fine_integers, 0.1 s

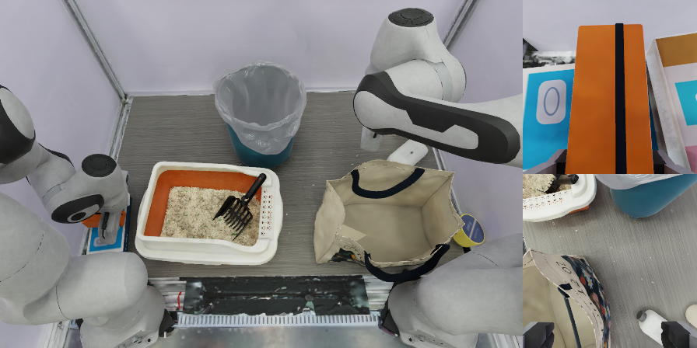R 357 -225 338, -2 -1 -100, 96 -27 -1, 77. L 257 465 62, -4 24 -97, 100 4 -4, 44. Camera -123 15 956, 50 2 -86, -1 -100 -3
35681,-22513,33810,-25024,-18988,297,7722,25695,46526,6218,-20389,-21071,-2124,4401

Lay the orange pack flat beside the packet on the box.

35686,-22526,33810,-25025,-18993,299,7784,25927,46903,5642,-20220,-21182,-2059,3957
